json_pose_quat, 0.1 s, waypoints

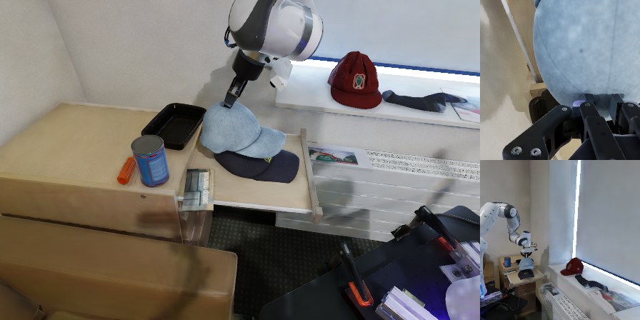R 658 163 82, 26 27 -93, -75 66 -2, 17. Camera 70 425 438, 67 -35 -66, -43 -90 6
{"arm": {"position": [0.658, 0.163, 0.082], "rotation": [0.177, -0.408, 0.893, 0.069], "gripper": 0.017}}

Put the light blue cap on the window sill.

{"arm": {"position": [0.650, 0.160, 0.085], "rotation": [0.164, -0.407, 0.895, 0.071], "gripper": 0.000}}
